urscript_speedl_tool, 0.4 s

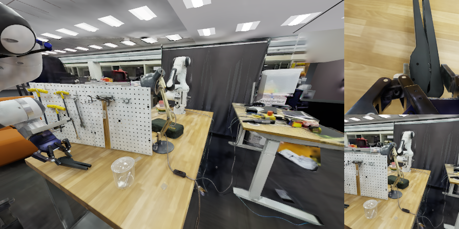R -541 402 467, 64 76 -13, -22 1 -98, 47. Camera 451, 1 30 95, 100 -2 0

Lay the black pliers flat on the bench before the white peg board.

speedl(in_tool([-0.029, 0.003, 0.037, 0.00, 0.04, -0.05]), a=5)
rq_move(236)
